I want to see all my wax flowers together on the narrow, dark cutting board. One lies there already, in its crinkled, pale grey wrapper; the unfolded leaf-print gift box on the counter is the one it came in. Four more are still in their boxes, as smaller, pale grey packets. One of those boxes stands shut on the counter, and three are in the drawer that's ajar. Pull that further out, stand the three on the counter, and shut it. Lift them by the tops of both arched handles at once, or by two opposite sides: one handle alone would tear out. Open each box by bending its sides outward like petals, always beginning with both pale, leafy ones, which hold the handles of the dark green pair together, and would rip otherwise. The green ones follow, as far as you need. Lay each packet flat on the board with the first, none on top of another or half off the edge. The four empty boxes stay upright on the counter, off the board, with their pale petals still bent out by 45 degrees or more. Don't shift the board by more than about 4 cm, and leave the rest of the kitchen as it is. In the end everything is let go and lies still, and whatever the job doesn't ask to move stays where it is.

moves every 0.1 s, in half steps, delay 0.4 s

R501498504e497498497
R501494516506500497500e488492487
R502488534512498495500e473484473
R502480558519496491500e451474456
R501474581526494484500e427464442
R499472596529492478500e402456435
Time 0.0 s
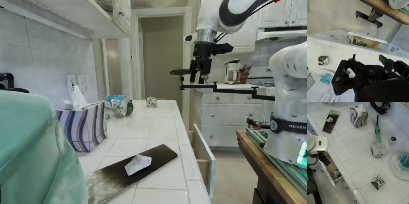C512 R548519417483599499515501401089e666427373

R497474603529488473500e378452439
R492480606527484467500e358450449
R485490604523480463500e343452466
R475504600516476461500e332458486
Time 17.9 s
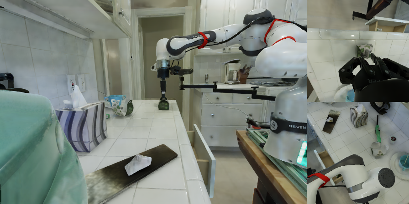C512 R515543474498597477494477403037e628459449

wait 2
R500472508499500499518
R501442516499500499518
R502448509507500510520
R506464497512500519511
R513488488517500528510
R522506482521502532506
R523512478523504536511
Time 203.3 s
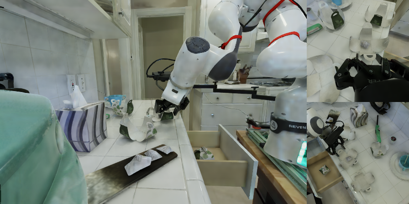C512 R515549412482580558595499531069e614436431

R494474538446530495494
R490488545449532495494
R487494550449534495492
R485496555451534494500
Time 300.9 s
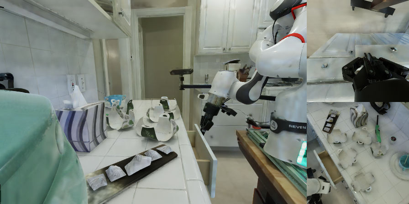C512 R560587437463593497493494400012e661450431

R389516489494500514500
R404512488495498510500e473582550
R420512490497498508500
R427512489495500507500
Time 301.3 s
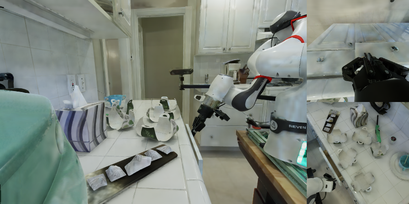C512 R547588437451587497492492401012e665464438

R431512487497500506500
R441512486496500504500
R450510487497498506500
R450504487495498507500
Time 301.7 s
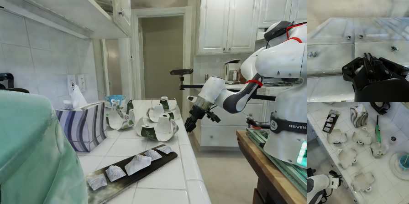C512 R537588438449586496493492401012e663472443

R460504486495498507500
R467504485495498507500
R472502485495498507500
R478502485495498507500
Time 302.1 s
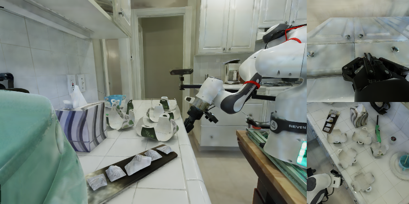C512 R536589438450587497492491401012e663474444

R485502484495498507500
R491502484495498507500
R496502484495498507500
R498502483495498507500
R498502483495498507500
R496504481497496506500
R496506481497496506500
R498506480497496506500
R498506480497496506500
R496506481497496506500
R498508486
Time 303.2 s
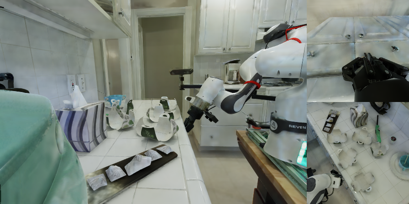C512 R536589438449586497492491401012e663474443

R498508491
R499506496
R497504500
hold
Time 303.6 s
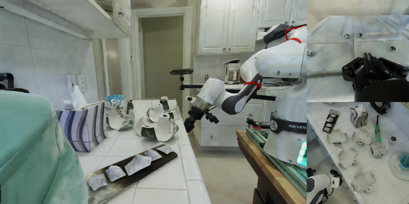C512 R536589437447585495493490401012e663475443

R498502504
R498502504
R498502504
R498502504
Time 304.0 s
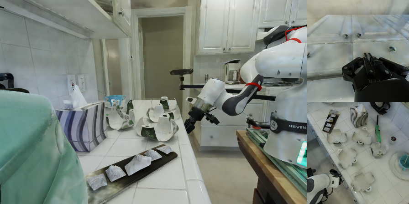C512 R536589436447584494494489401012e664476443

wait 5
R528490498502500487500
R557482497505500476500
R574478494505500470500
R581472493508500468515
R584468493510500466515
R580466492508500468527
R577464492506500468518
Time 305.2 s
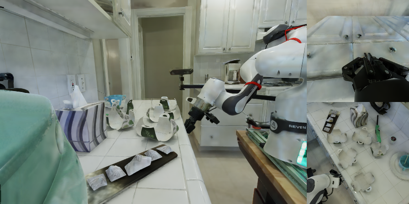C512 R538589436450586494494490401012e662471443

R575464490506500468531
R574464492507500469523
R575466490507500469529
R577468489507502469519
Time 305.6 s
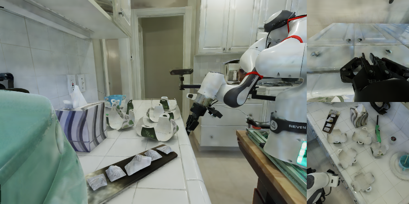C512 R544583436461592497494494400040e658456437

R576470487507502469531
R576470487507502469525
R566482488504502475515e501444436
R556494489502502482506e503464453
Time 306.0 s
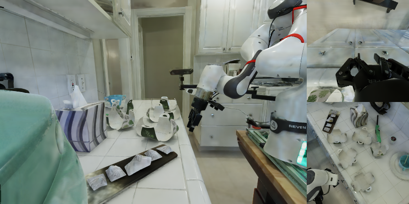C512 R548578436469595499494497400065e656446431

R546504490499502487500
R539506492499502490500
R533506491498502491500
R531504493499502493500
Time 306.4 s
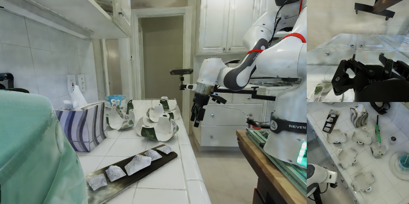C512 R553573436478598502494501400089e655438424

R526502493499502493500
R519502496
R509500498
hold
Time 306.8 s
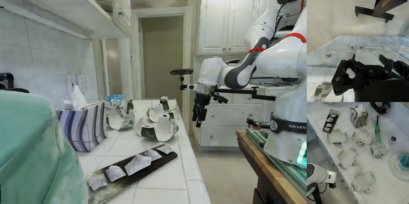C512 R555574436480598501494500400089e655437423

hold
hold
hold
hold
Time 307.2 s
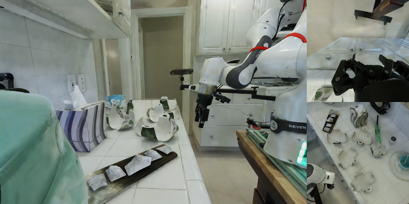C512 R558574435482598501494500400089e655436421

hold
hold
hold
hold
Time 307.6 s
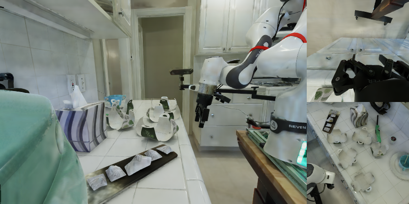C512 R558574435483598502494500400089e655436421

hold
hold
hold
hold
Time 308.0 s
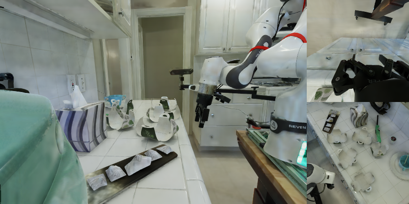C512 R558574435483598502494500400089e655436421

hold
hold
hold
hold
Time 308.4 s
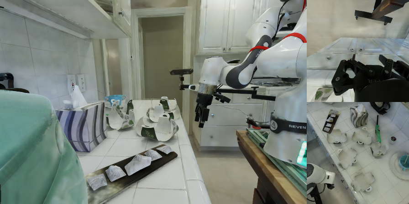C512 R558574435483598502494501400089e655436421

done
